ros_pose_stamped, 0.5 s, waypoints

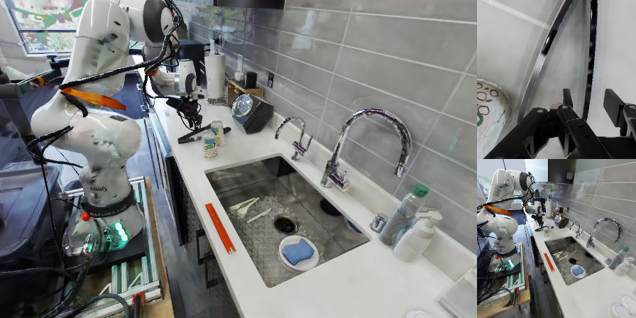R 364 537 229, 8 6 -100, -43 90 2, 40. Camera 127 -585 811, 34 75 -57, 92 -38 5
pose: {position: {x: 0.3635, y: 0.5366, z: 0.2293}, orientation: {x: -0.217, y: 0.975, z: 0.020, w: 0.045}}
gripper: {position: 0.0402}

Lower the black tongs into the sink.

pose: {position: {x: 0.3754, y: 0.5490, z: 0.2036}, orientation: {x: -0.205, y: 0.977, z: 0.012, w: 0.050}}
gripper: {position: 0.0396}
